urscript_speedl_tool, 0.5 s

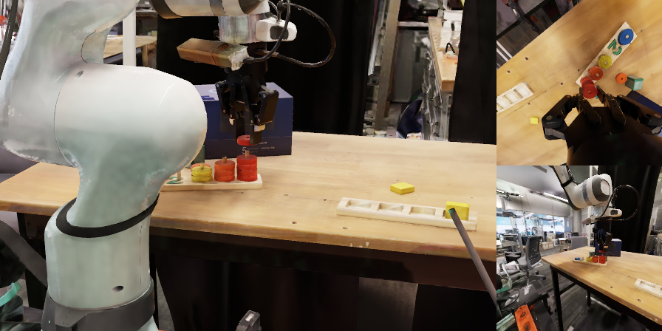R -2 315 1212, 2 100 2, -68 0 73, 35. Camera 407, 0 29 96, 100 0 0

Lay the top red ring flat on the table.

speedl(in_tool([0.001, 0.000, -0.001, 0.00, 0.00, 0.00]), a=5)
rq_move(255)
